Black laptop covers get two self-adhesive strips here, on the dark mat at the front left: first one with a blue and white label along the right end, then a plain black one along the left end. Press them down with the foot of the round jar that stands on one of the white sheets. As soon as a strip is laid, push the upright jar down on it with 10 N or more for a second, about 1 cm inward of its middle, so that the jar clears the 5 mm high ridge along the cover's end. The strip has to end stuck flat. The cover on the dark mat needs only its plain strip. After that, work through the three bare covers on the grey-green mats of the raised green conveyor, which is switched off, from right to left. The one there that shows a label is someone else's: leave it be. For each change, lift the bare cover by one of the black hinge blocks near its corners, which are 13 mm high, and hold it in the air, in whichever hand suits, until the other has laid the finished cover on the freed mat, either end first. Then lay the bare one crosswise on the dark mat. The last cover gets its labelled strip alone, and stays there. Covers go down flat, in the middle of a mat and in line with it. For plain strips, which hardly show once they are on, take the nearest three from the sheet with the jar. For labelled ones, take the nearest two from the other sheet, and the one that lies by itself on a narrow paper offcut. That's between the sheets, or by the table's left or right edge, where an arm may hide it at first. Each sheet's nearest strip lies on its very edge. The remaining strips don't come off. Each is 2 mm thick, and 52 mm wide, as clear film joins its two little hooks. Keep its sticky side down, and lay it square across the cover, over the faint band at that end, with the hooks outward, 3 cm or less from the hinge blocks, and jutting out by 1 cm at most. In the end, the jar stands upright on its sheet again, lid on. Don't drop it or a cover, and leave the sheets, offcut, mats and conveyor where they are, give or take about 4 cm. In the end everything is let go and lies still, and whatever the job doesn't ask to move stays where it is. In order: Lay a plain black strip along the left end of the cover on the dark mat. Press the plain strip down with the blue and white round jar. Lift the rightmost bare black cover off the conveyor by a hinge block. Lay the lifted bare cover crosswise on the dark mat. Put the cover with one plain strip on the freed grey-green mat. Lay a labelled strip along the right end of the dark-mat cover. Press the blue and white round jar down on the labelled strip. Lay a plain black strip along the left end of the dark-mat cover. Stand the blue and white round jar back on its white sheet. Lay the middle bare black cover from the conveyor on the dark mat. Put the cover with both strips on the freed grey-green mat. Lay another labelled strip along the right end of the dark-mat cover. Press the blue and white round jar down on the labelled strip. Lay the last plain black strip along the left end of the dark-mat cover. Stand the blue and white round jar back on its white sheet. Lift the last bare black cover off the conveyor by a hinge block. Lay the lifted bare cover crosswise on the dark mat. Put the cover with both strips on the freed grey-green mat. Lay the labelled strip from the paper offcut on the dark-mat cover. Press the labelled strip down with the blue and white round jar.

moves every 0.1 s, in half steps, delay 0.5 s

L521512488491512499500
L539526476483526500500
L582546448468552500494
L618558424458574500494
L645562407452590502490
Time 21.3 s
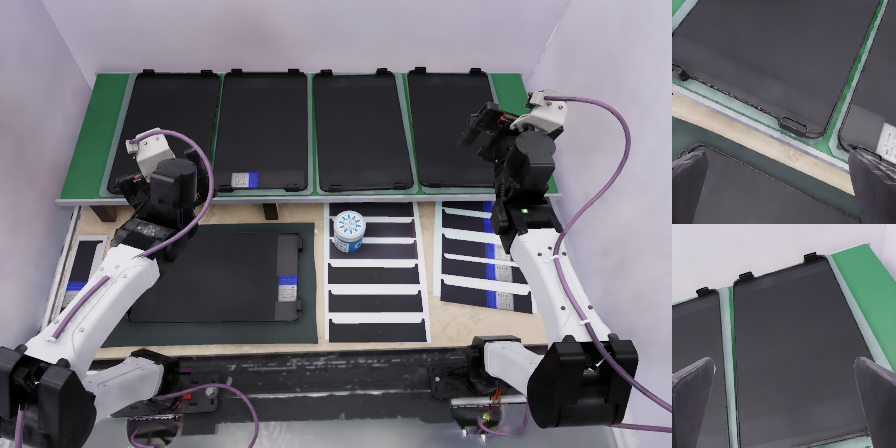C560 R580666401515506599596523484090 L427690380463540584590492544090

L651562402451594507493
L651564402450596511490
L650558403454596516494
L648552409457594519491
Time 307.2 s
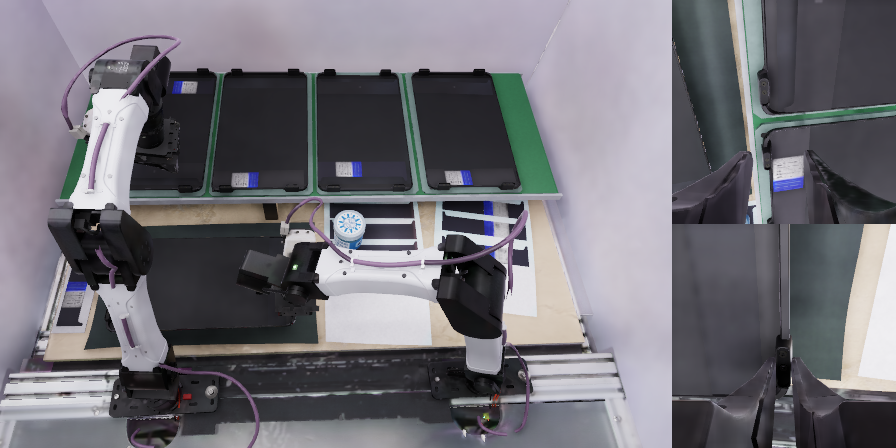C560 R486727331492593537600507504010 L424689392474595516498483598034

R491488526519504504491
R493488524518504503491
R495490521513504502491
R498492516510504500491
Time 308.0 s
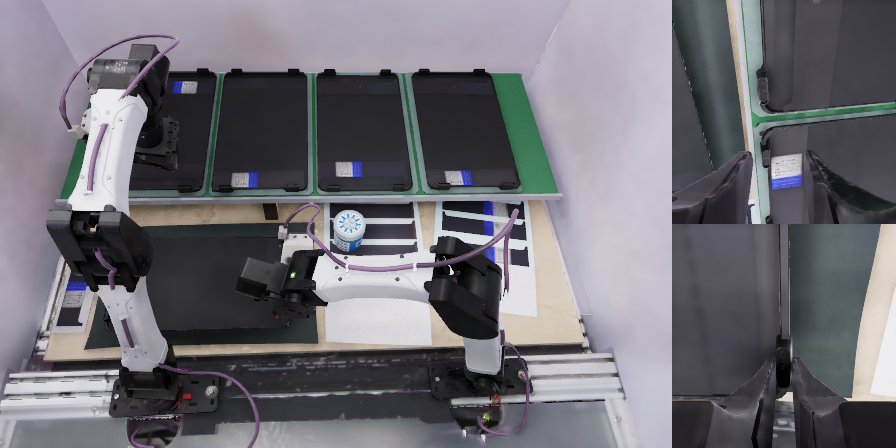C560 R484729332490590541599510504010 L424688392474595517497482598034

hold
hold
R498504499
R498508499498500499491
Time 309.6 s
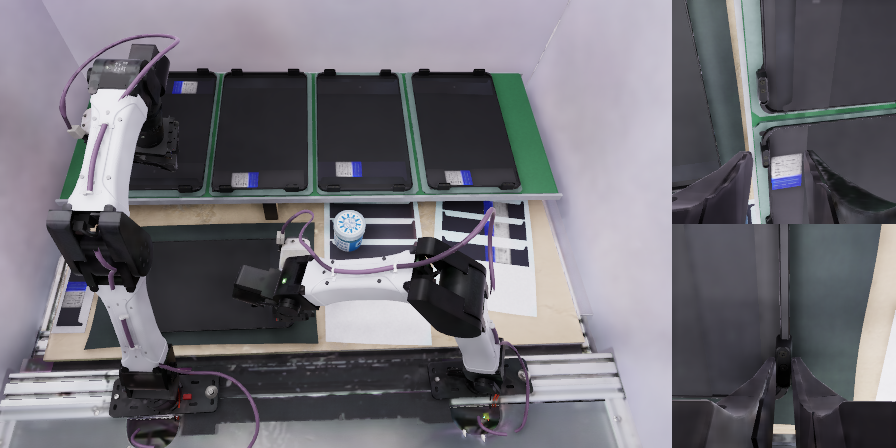C560 R484736334496590544600503503010 L424688392474595517497482598034

R498504499
R501504498
R504504498
R505504496
R506504495
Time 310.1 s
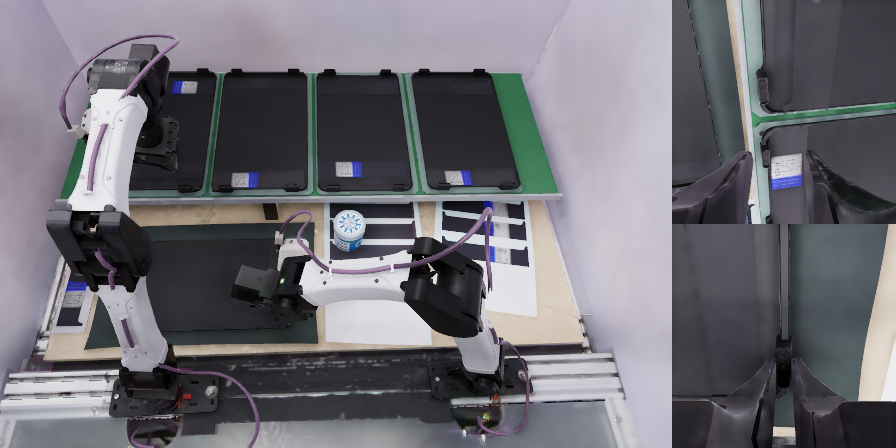C560 R484737334496590544600503503010 L424688392474595517497482598034

R506504495
R506504495
R506504495
R506504495
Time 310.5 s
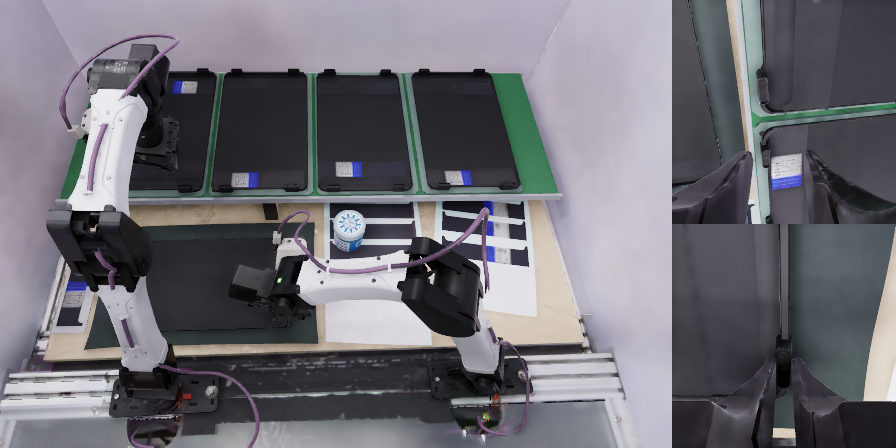C560 R483737334496590544600503503010 L424688392474595517497482598034

R503502495 L492508497501522498500
R501500498498500499491 L483516493501542498500
R500498500 L452540468497582500513
R499496502502500501491 L422552444498614503513
R499496502502500501521 L393564419495632504521
R499498502502500501521 L380568410493640507512
R500492503503500500519 L376576409490640510514
R502488504 L374588405485642514507
R501476506 L369594401484640518505
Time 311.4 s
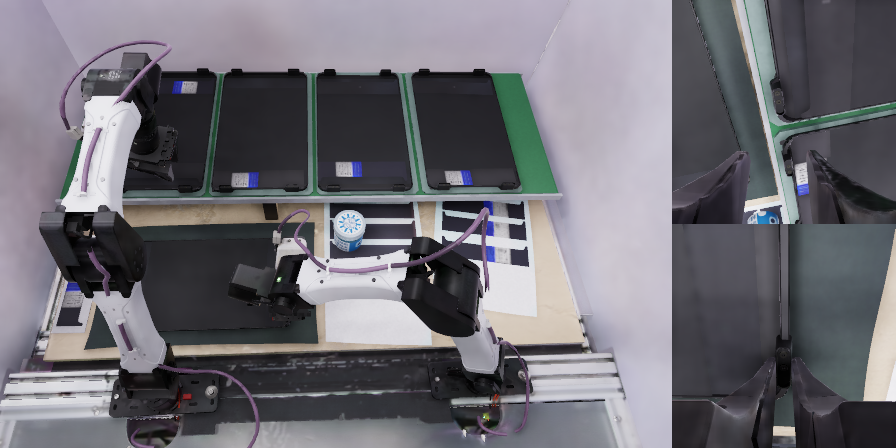C560 R483736334496590543600503503010 L418695387481597517521488597046

R507468505 L363592402485640521500
R511448505 L372590404489624519500
R515430503 L381588408490610517500
R528412513503498495507 L409578425492580511500
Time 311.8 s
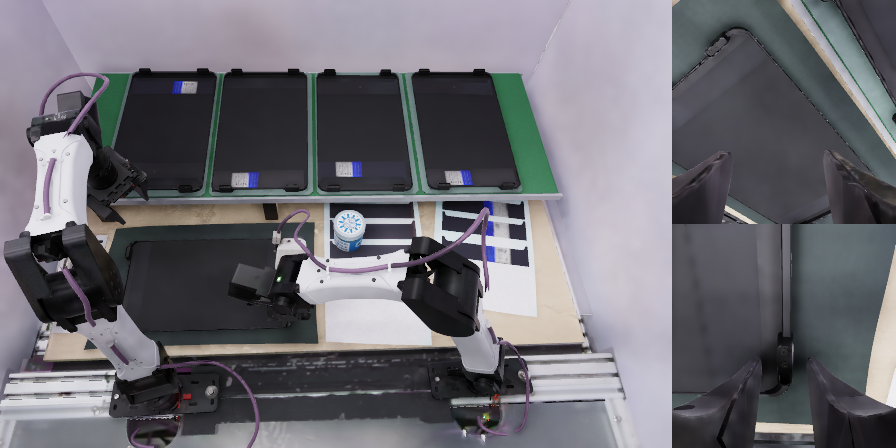C560 R482736334495591542600504503029 L399706370491598516569495572063

R543396523505496493507 L430568443494558508500
R570400557509492494540 L447546474498538506500
R591408592512486497535 L457538489500526503500
R615428621515486496540 L468530497500516500500
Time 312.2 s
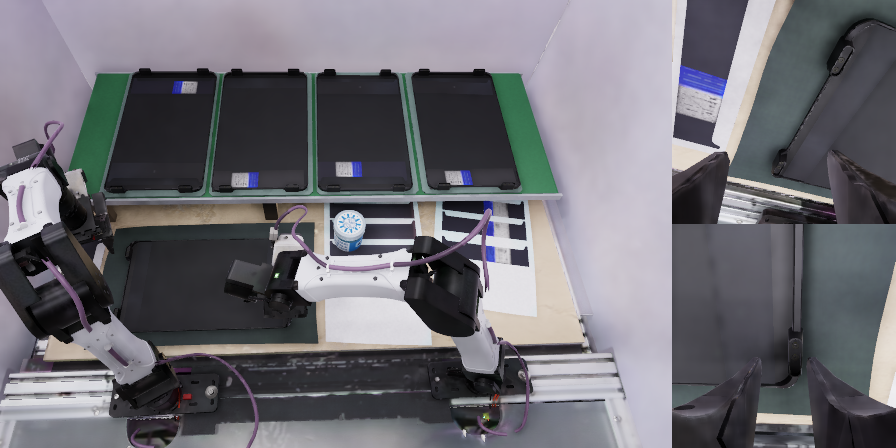C560 R481732334495591542600504503029 L380721352493599508596504527064

R634452632516488494520 L478526497500510500500
R634478625515492493515 L487518501500508500500
R624494616513496495500 L493512503503506500500
R594506582511496495500 L496512502
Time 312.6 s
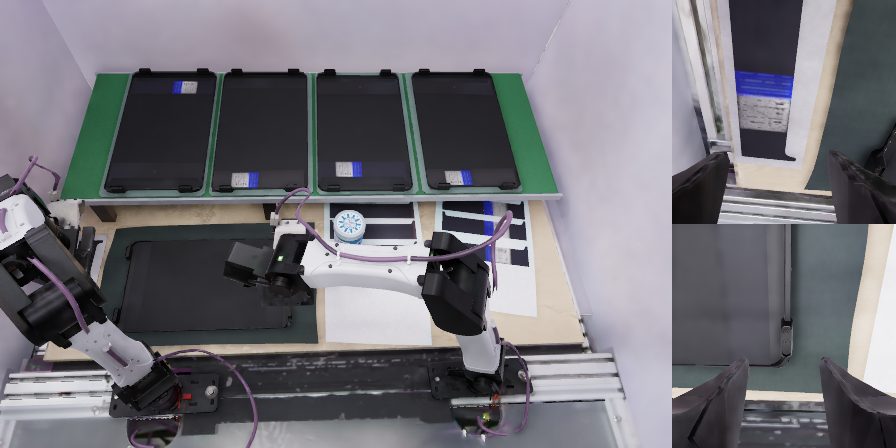C560 R485720341495590543600504504069 L370728345492599507600508506064

R569514554508498496500 L499512502
R537510524507494497500 L499512502
R515502506506492499500 L502512501
R506494502507494500500 L502512501
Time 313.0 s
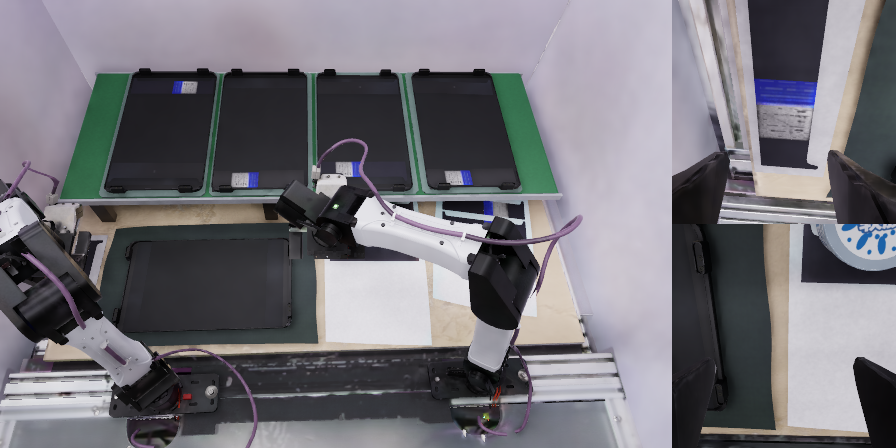C560 R503715359497588547600503502089 L368730345492599507600508504064

R507492500507496500500 L503510500
R507492500507496500500 L505510496
R510492500507498500500 L505506496
R508492499507498500500 L506506495
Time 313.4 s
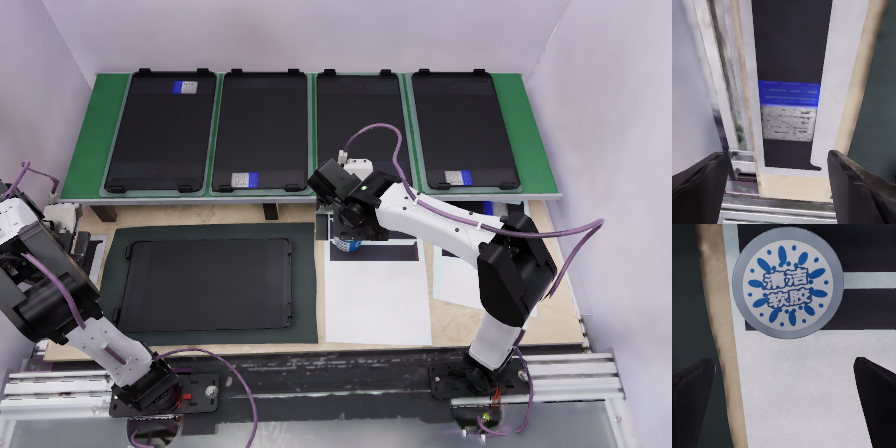C560 R514717369500588547600500500089 L367730345491599508600508503064

R506492502 L504502498
R505496503 L504502498
R504500505
R505504503
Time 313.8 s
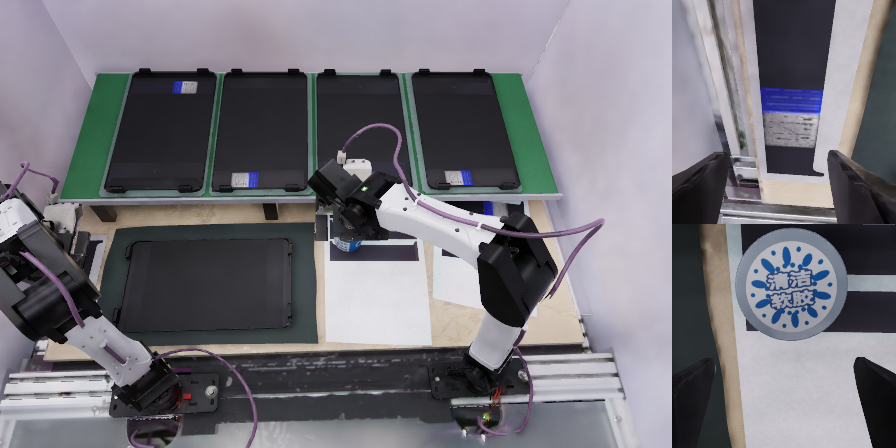C560 R514717368498588548600501502089 L367731345492599509600508502064

R503502502
R504504501
R503504500
R501504498
